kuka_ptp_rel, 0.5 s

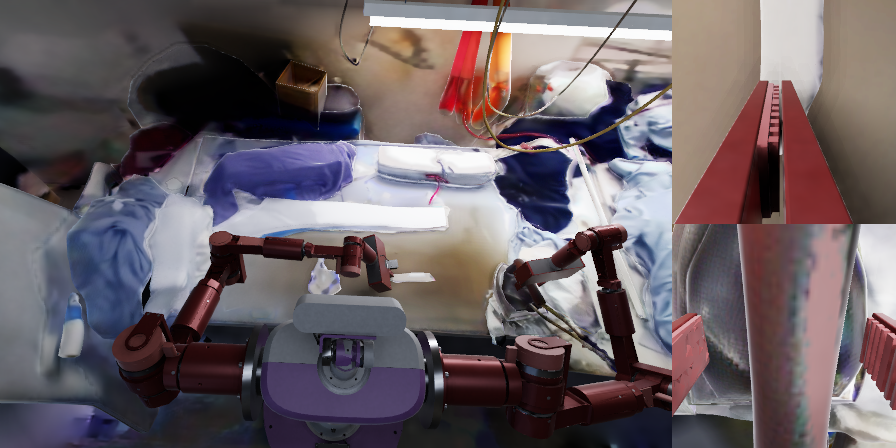R joints 127 -17 -103 -101 80 117 4, 332 -593 90, -1 -1 -100, 22 -98 0, 64. L joints 23 96 -1 -88 -62 64 -12, 370 -163 21, 5 -48 -88, -99 -12 1, 0. Camera -99 28 1179, 49 0 -87, 4 -100 3

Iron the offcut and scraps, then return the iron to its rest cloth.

R: PTP_REL {A1 -0.16, A2 0.33, A3 0.19, A4 0.13, A5 0.23, A6 -0.55, A7 -0.11}
R: GRIP(0.0)
